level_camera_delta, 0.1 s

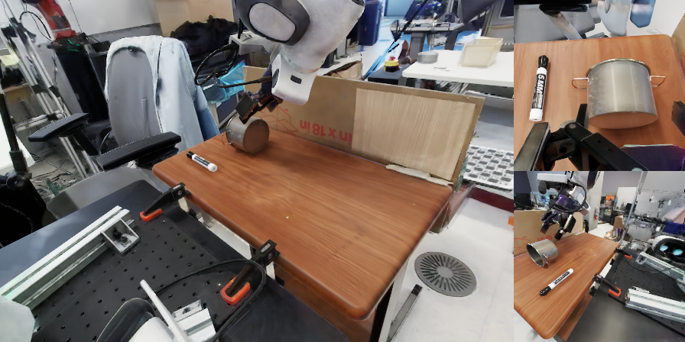R -31 250 645, -47 71 53, 75 0 67, 84. Camera 356, -6 54 84, 99 11 0

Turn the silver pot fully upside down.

R497505499501499501499
